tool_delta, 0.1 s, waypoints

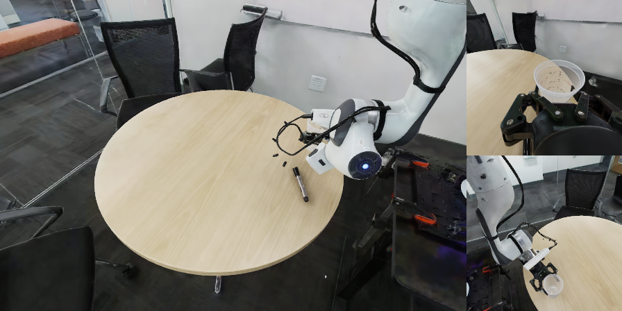R 303 533 647, 4 47 88, 100 2 -6, 82. Camera 636, 1 70 71, 100 -1 0

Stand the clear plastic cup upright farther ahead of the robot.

R500501501500500497501
